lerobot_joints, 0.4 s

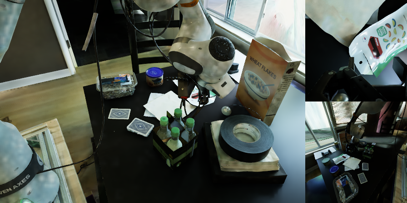R joints -2 38 6 -111 65 156 -22, 657 83 85, 30 45 -84, 46 70 54, 66. Camera 158 -402 621, 37 66 -65, 86 -52 -3
{"j1.pos": -2.0, "j2.pos": 37.8, "j3.pos": 6.1, "j4.pos": -111.5, "j5.pos": 65.2, "j6.pos": 155.6, "j7.pos": -21.9, "grip.pos": 75}

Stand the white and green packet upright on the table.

{"j1.pos": -2.5, "j2.pos": 38.5, "j3.pos": 6.6, "j4.pos": -111.0, "j5.pos": 65.7, "j6.pos": 156.0, "j7.pos": -22.6, "grip.pos": 75}
